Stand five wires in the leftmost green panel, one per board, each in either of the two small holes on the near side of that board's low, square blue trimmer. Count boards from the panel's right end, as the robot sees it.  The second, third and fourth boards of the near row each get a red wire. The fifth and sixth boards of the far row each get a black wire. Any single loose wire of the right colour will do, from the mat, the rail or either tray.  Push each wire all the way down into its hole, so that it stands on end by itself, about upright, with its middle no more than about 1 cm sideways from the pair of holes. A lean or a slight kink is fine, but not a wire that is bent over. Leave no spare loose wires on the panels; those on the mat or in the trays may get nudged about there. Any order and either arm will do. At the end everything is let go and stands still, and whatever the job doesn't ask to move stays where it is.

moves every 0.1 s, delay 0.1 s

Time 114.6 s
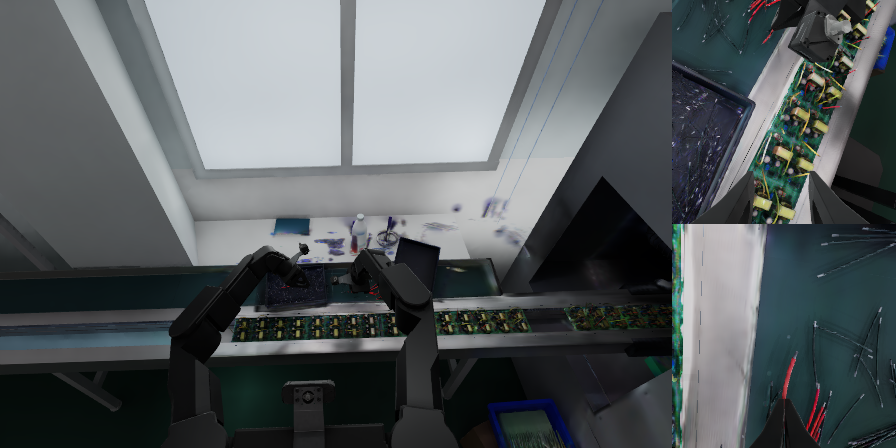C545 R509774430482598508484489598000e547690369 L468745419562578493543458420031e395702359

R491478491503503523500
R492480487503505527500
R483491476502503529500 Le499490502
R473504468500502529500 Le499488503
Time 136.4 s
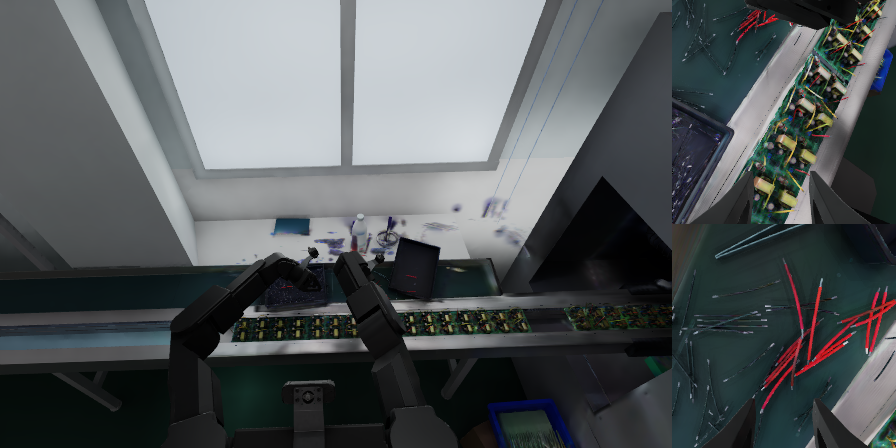C545 R520773438518597517551506414033e532713365 L478746418567574498545457422032e396700360

R503508494496503501500 L498494507
R501498501 L500494506
R500495503 L501493504
R500496502e498501500 L501493504
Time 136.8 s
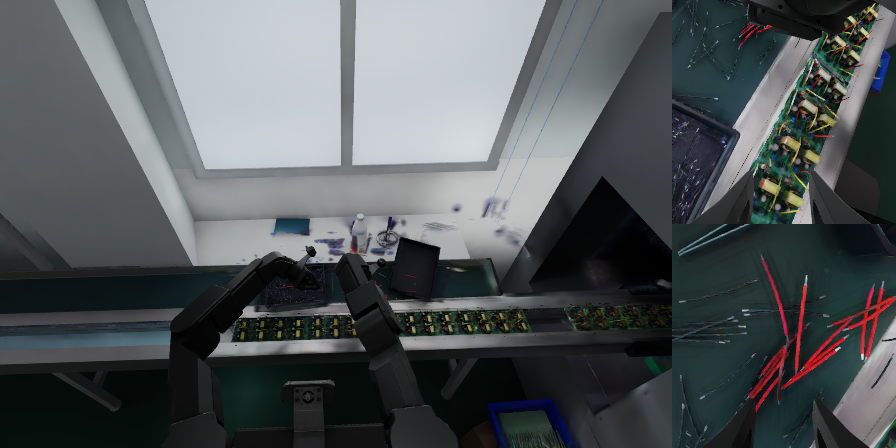C545 R520776436518597513549503413033e530713365 L477746419568574498545457422032e396700360

R500497502 L502495503
R498500501 L501497502
L502497501
R502499500 L502497501
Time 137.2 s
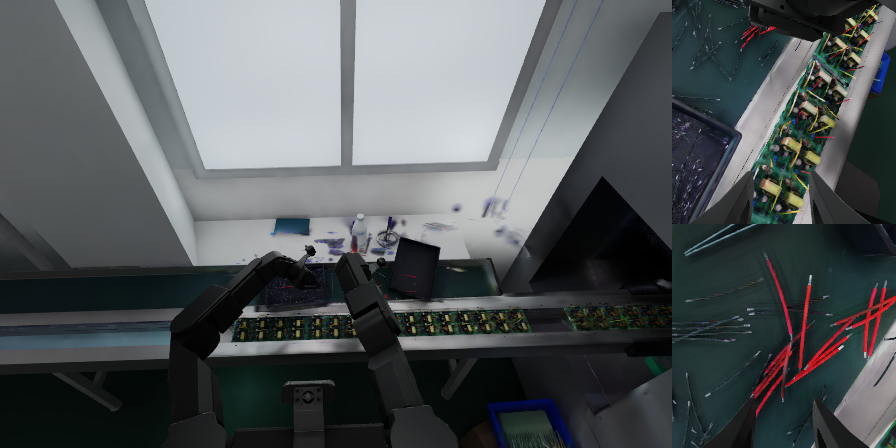C545 R520775436518598513549503413033e530713365 L476746419568573499546456422032e396700360

R501498501 L502497500
R502498502 L502497500
R501499501 L501497500
L501498500
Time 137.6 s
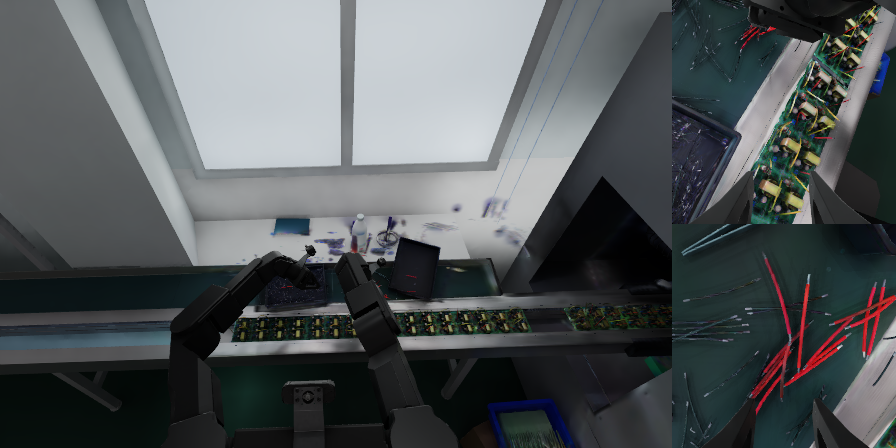C545 R520775436517598513548503413033e530713365 L477746419568573499546456422032e396700360

L501498500
hold
hold
R500503501501501500483
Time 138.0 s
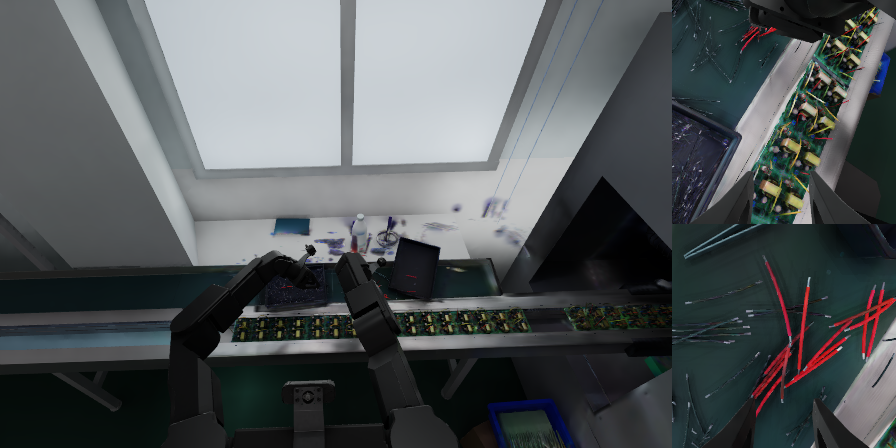C545 R520775436518598513548503413033e529712365 L477745419568573499546457422032e396700360

R500506502501501500483
R498506499499501502491
R498506498499502502496
R499507501
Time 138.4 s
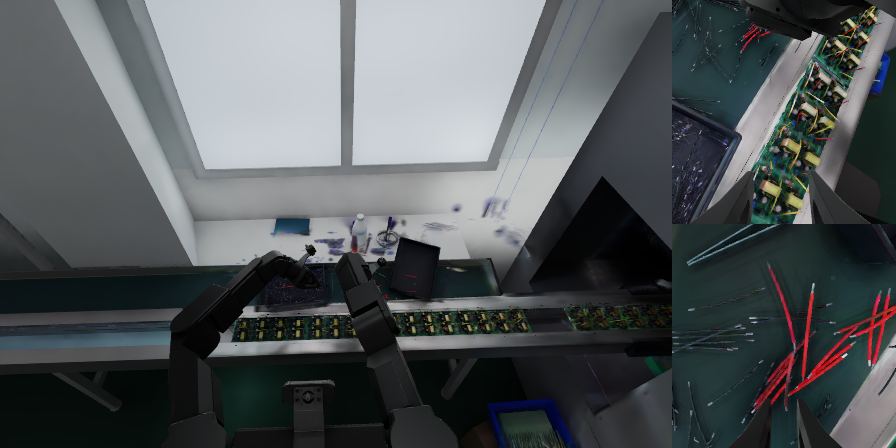C545 R521776437519597515548505412014e529712365 L477745419568573499546457422032e396700360

R497507499
R497506497
R499508498
R499506497
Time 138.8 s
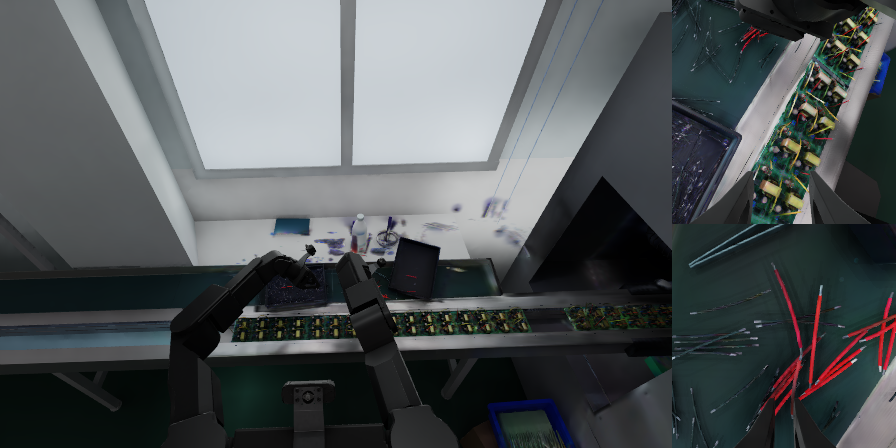C545 R521778438519597516547505412011e528711366 L477745419568573499546457422032e396700360

R499503497
R498502498
R498501499
R498502499
R498501499
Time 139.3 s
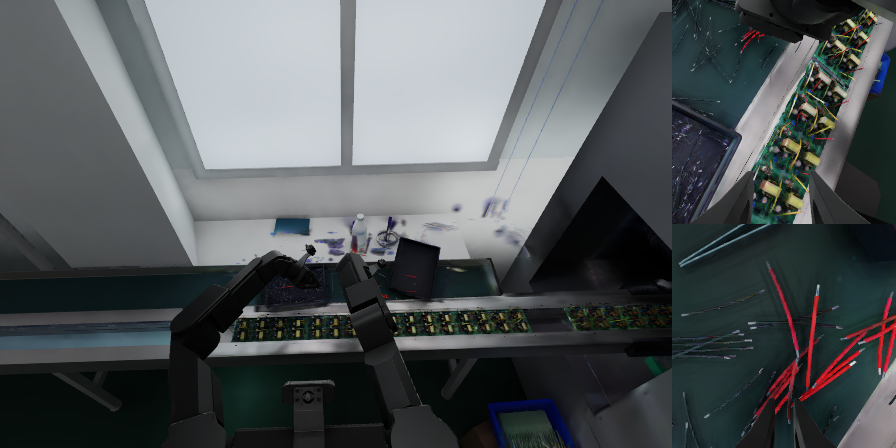C545 R521779438518597515547505412011e527710366 L477745419568573499546457422032e396700360

hold
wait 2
R500505497
R500510495
R501513496
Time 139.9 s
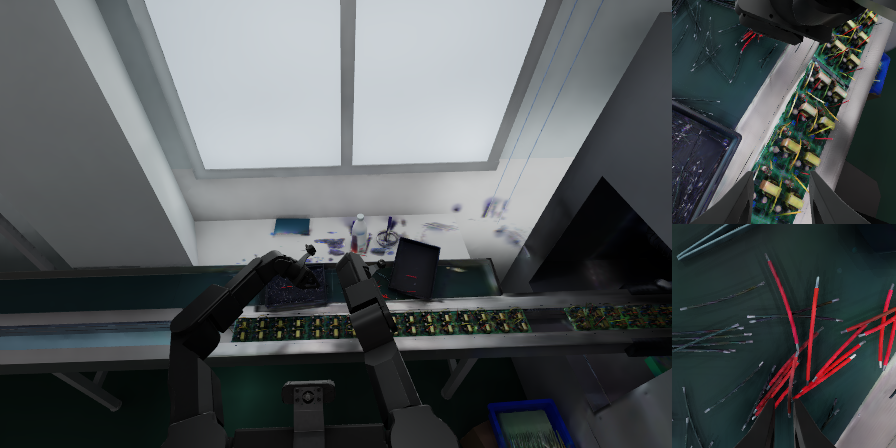C545 R519778438517597516547506412011e527711366 L477745419568573499546457422032e396700360

R505516493498500499500e501505498
R504512493
R503510493
R502506497499500499490
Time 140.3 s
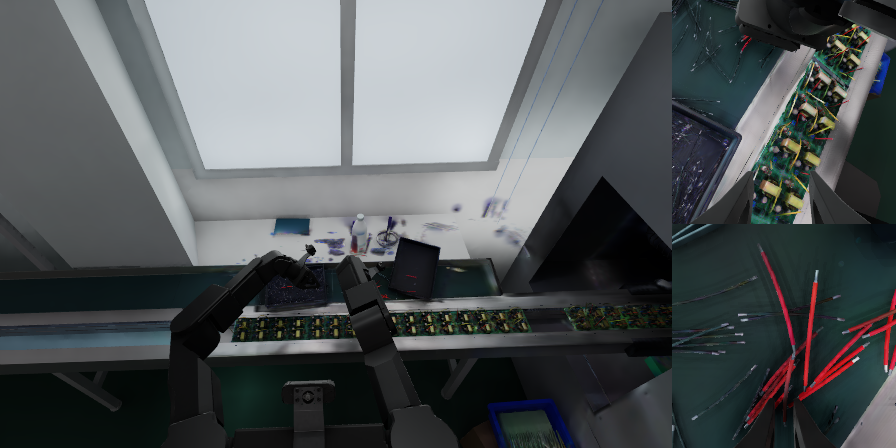C545 R520782437517597515547505412011e527712365 L477745419568573499546457422032e396700360

R502506497499500499490
R501505496
R500505496
R500504497
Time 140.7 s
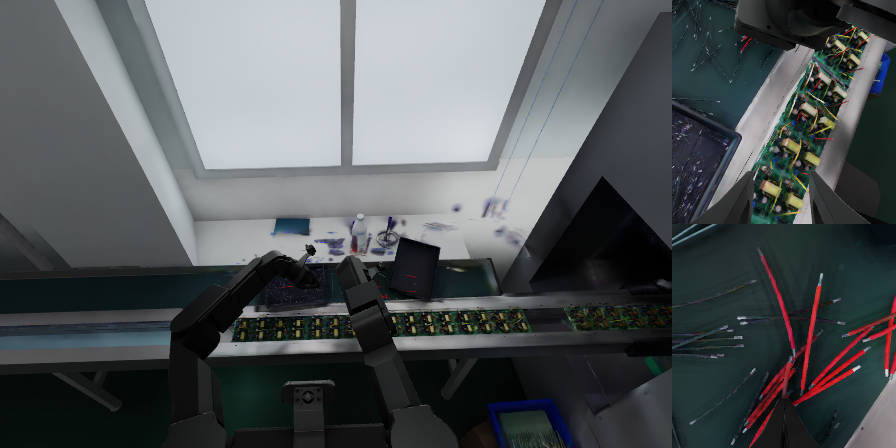C545 R520782437518597515547505412000e527712365 L477745419568573499546457422032e396700360

R501503497
R501502497
R501494499
R502487499
R506480500
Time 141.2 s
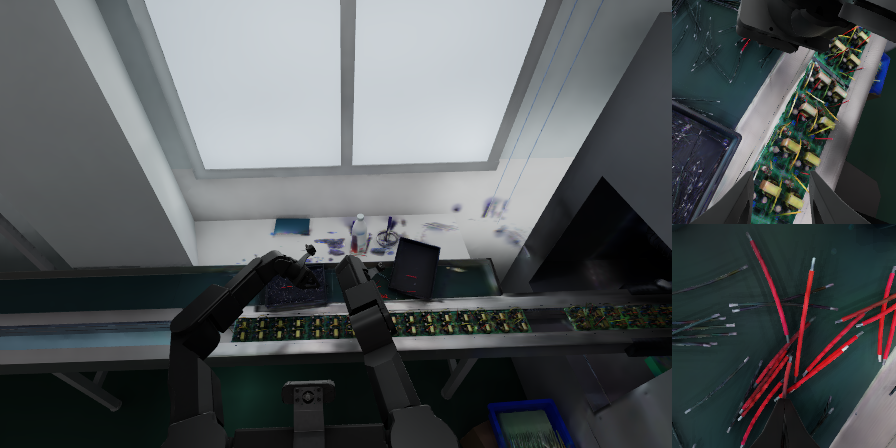C545 R519781435516598512546503411000e528712365 L477745419568573499546457422032e396700360

R509476499503499498500
R516485502504499497500
R516493505504499497500
R508499502
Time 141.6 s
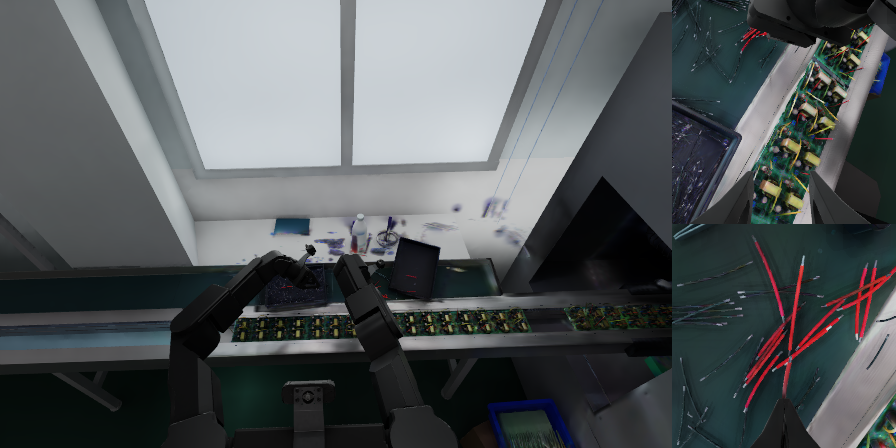C545 R519774434516598513547504412000e531716364 L477745419568573499546457422032e396700360

R508501501
R508501500
R508501500
R509501500
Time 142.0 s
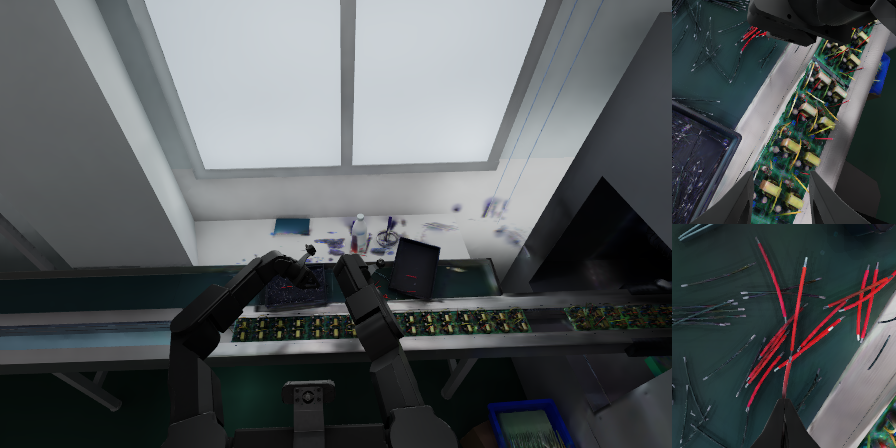C545 R519774434516598514548505412000e531716364 L477745419568573499546457422032e396700360

R506500500
R502500501
hold
hold
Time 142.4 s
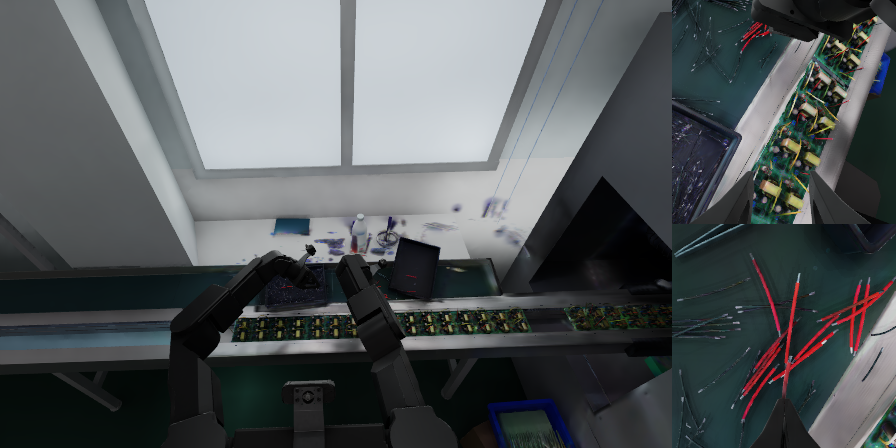C545 R521774434517597514547505412000e533717363 L477745419568573499546457422032e396700360

hold
R498494500504493500500
R497489500507487499500
R500487500514478497500
R497485499518472498500
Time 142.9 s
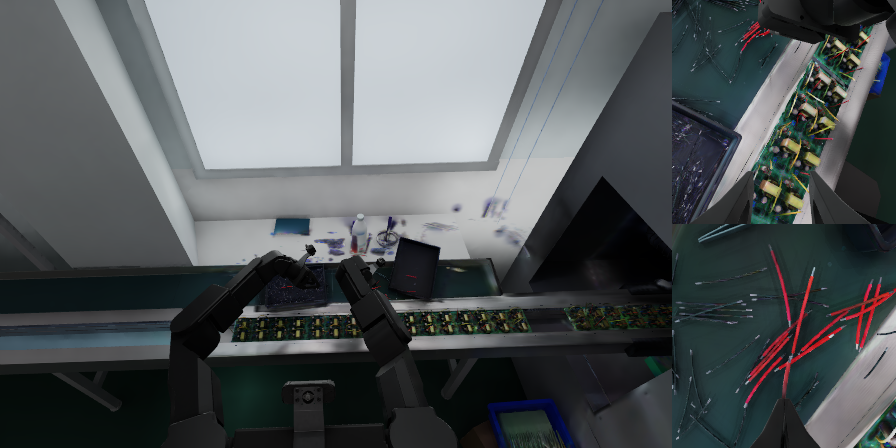C545 R519772434515597522558509419000e539721361 L477745419568573499546457422032e396700360

R490485496519469499500
R484486493518470500500
R481487492518470500500e529528469
R482489489517470500500e528526468
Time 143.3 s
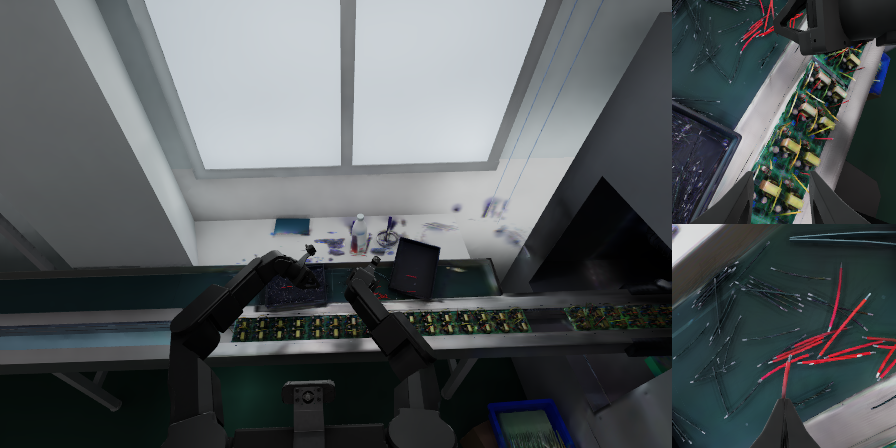C545 R516768433501587549586524455000e555732351 L477745419568573499545457422032e396700360

R484494487516473502500
R487493488516473501500
R486493488516473501500
R486495487516473500500
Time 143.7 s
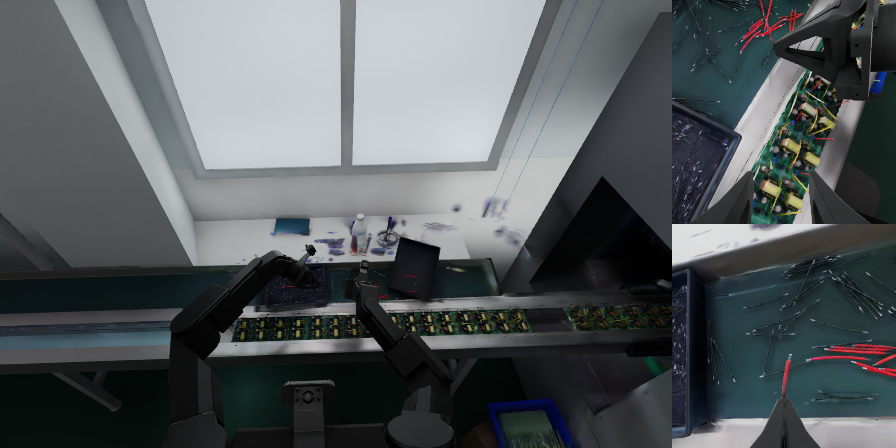C545 R506765429472570565595529509000e567739339 L477745419568573499545457422032e396700360

R486498486515473500500
R486500487514473499500
R486503487514473499500
R487506489513474499500
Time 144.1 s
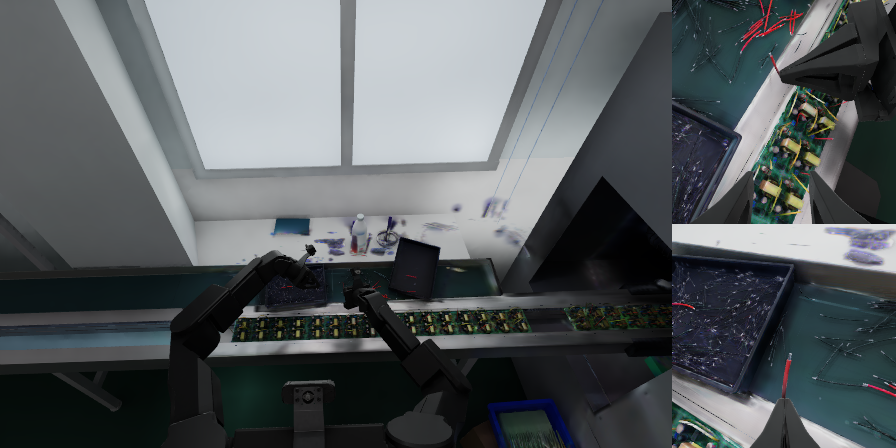C545 R499762423447555564584523550000e575738335 L477745419568573499545457422032e396700360

R492506493513475498500
R494501498515475497500
R496496503516475497500
R497498504515475497500e495479522
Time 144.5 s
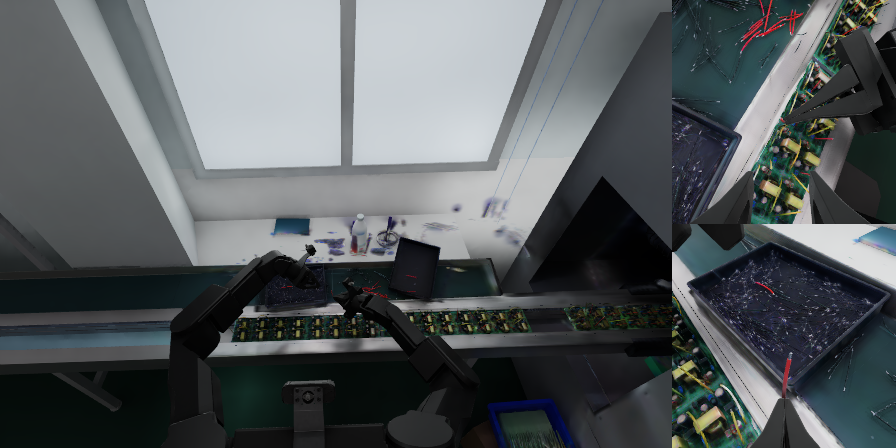C545 R490763417422542547554507584000e578733337 L477745419568573499545457422032e396700360

R500500506513479497500e492481522 L504506499500501501500
R499498508510484499500 L507511498499502502500
R491494505508487499500 L509517498
R489492505505491500500 L506521500
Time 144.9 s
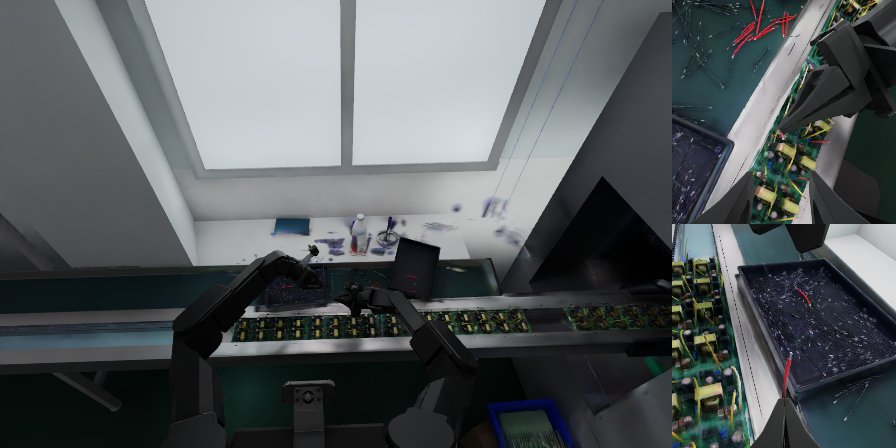C545 R490762416411536528525488596000e577725344 L481745418568573497543457420032e398700361

R492494504503495500500 L498520500499498502500
R494496504 L494517500498498503500
R495496503 L493516498497499503500
R495496502 L494516498498499502500
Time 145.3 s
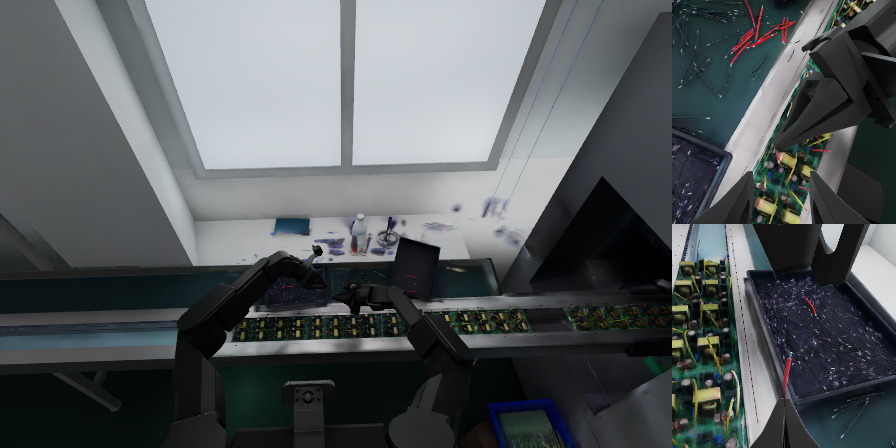C545 R490762417410536525521486597000e575723347 L482746419568573499543458420032e400701361

R495496502 L494515499
R495495502 L494515498498499502500
R495495502 L494513499498499502500
R497497502 L496508500
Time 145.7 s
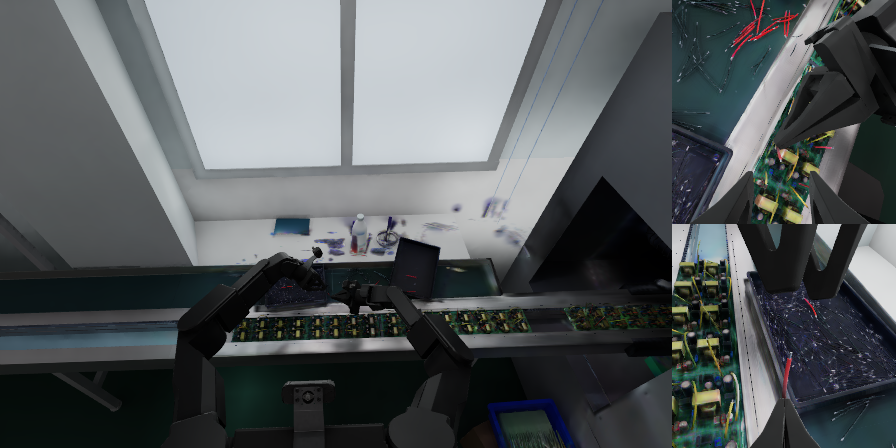C545 R488761417410536525521485597000e575723347 L481749419567574498544457421032e400701361

L498503501
hold
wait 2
L501503499501499503500
L504505498503499505500
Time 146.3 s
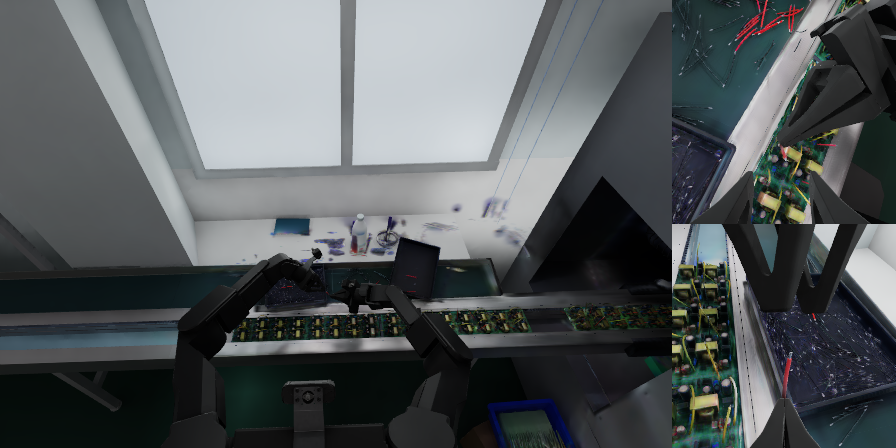C545 R488761417410536525521485597000e574723348 L480751420565576499547459422032e400702361

L509502493503501505500
L512499491504502505500
L512501493503502503500
L512501494502503500500
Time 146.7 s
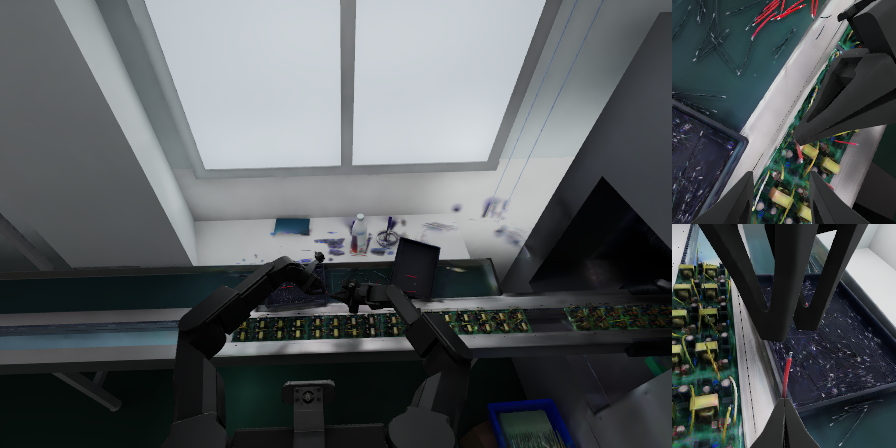C545 R488761417410536525521485597000e574723348 L481754418559581503551465422032e401702361

L512502496
L510502496
L509503496499501499486
L507504498500501499486
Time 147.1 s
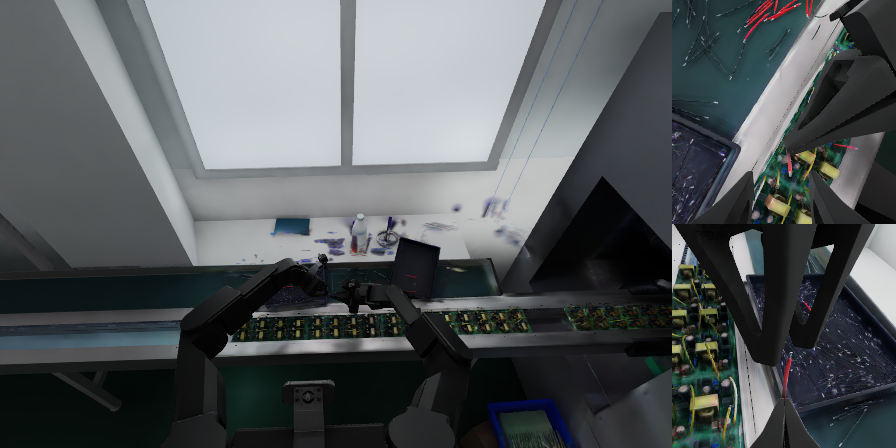C545 R488761417410536525521485597000e574723348 L483755418559581503550466421029e402702361

L507506498500501499492
L507507498
L506505498
L505502499
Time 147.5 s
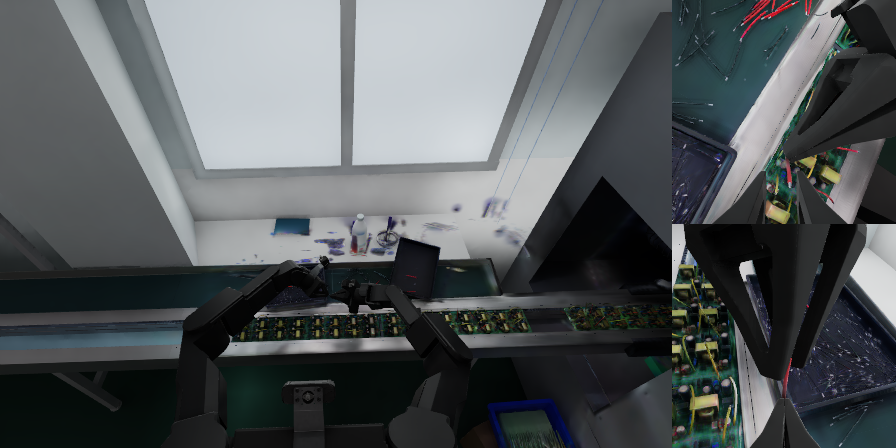C545 R488761417410536525521485597000e574723348 L484758417560580502550465420017e403703362

L504499499
L504499500
L504498499
L504499499
L504499499
L503498500
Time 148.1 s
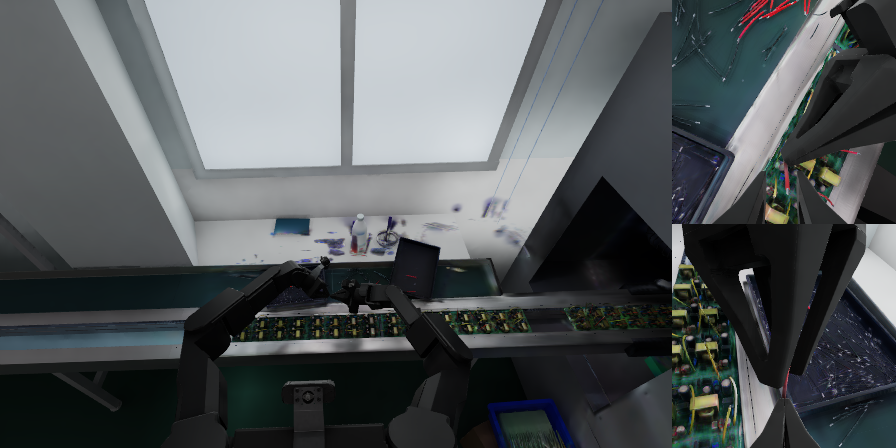C545 R488761417410536525521485597000e574723348 L485758417560580502549465420017e403704362

L501499500
hold
hold
hold
L499499500500499500482
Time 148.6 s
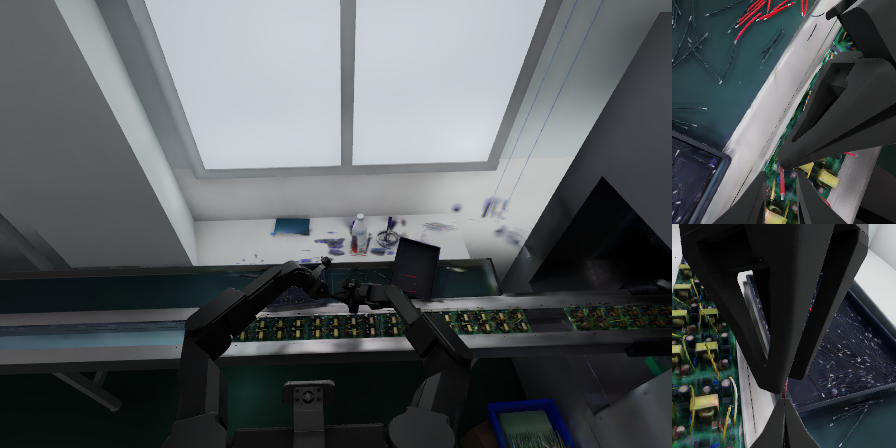C545 R488761417410536525521485597000e574723348 L486758417560580502549465420017e404704362

L500499500500499500482
L500499499500501500495
hold
hold
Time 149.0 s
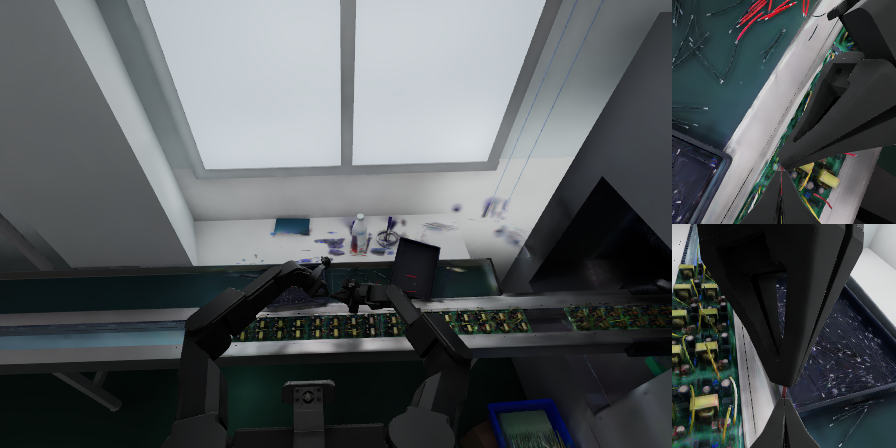C545 R488761417410536524520485597000e574723348 L486758417560580502549465420000e404704362

hold
R500500500500500500514
R501500500500500500514
R501500500500500500512
R500500500
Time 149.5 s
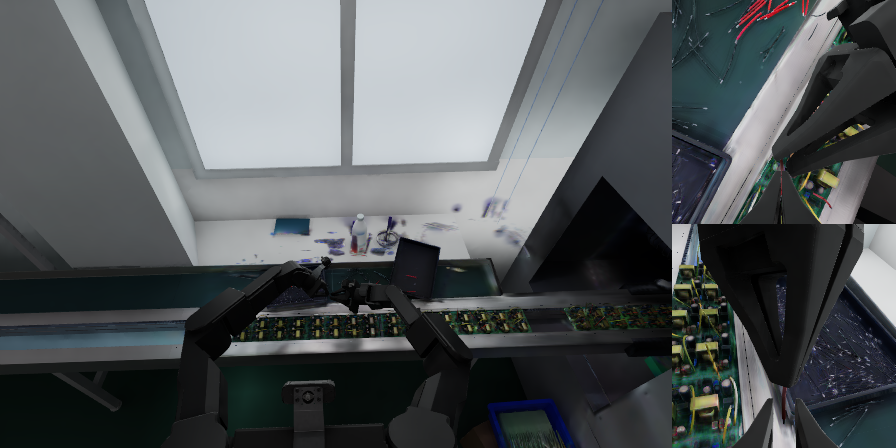C545 R488761417410536524520485597013e574723348 L486758417560580502549465420000e404704362

hold
hold
hold
R507499498500500500513
R513498497500500500513
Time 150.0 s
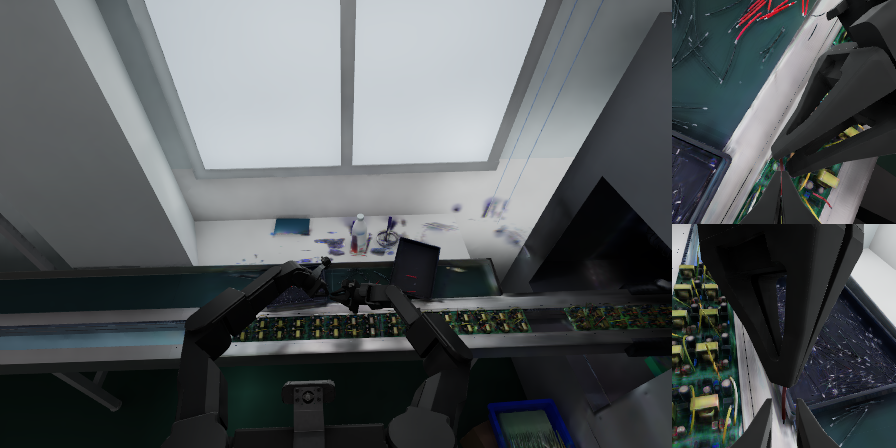C545 R488761417410536524520485597016e575723348 L486758417560580502549465420000e404704362

R519498496500501500512
R525498496500501500506
R519500497
R510500499
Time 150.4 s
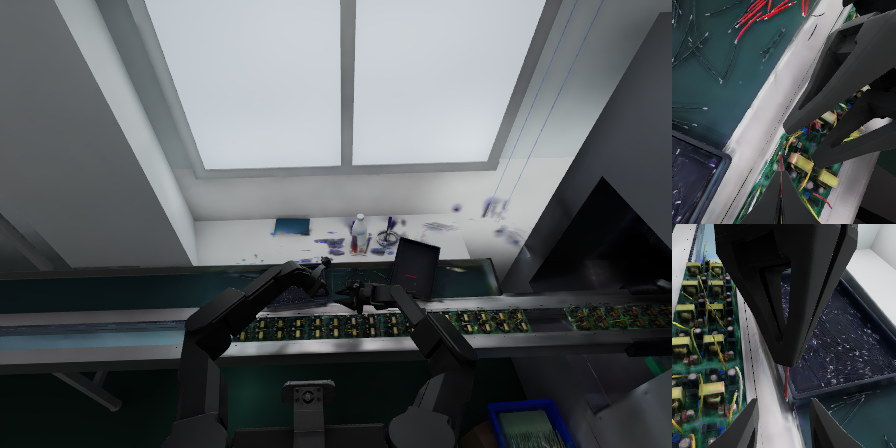C545 R493760416410536524519485597029e577722347 L486758417560580502549465420000e404704362

R503500499
R503500498
R503500498
R503500499
R504501499
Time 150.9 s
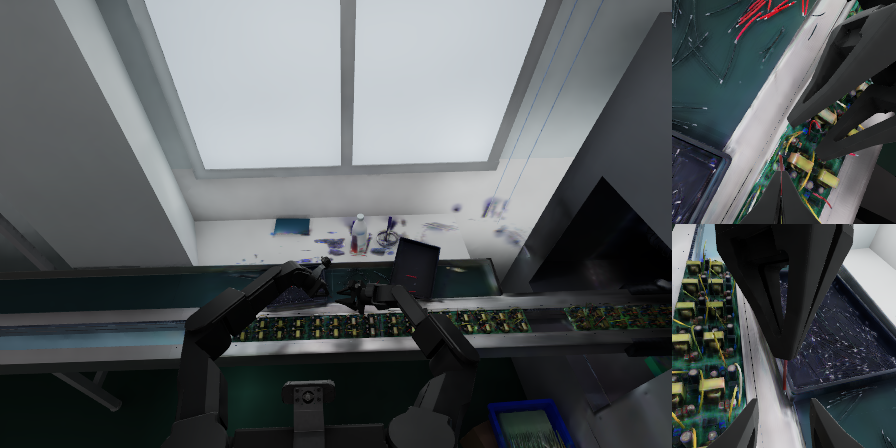C545 R493760416410536524519485597029e578721346 L486758417560580502549465420000e404704362

R504501500
R504502499
R502502499
R501502499
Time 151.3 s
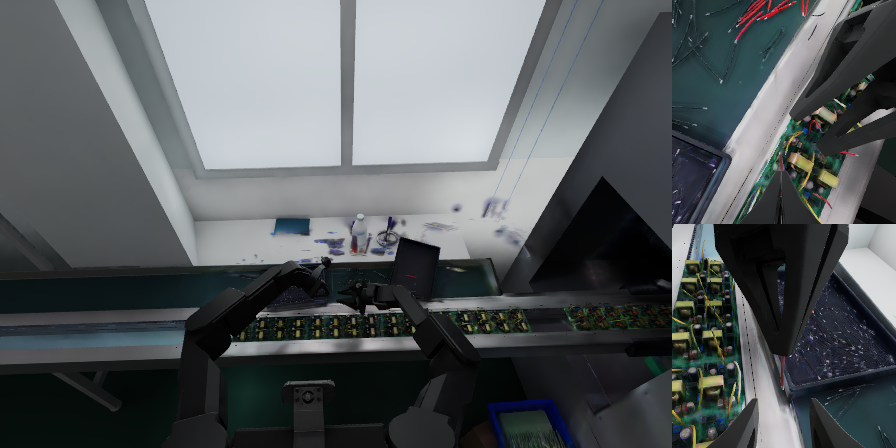C545 R494760416410536524520485597029e579722346 L486758417560580502549465420000e404704362

hold
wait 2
R510496498498505500500 L499500499498494504500
R521493496497510499500 L497500498496488507500
R534493492496516497500 L498498487495485510500
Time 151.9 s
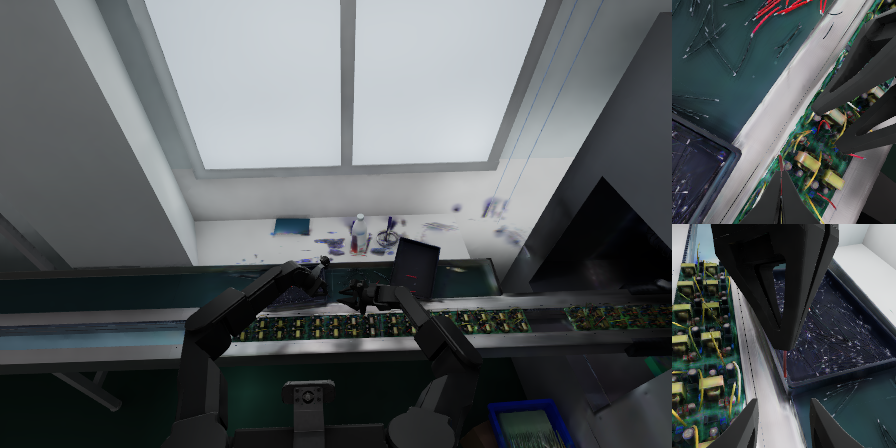C545 R498759416412537530527488595029e583723341 L485760418554584505560466428000e403704362

R537492492494520498500 L491498483494481512500
R529494490495518499500 L486498477494481513500
R523496493495518498500 L485498475494481513500
R515498496494519499500 L485499473495482513500
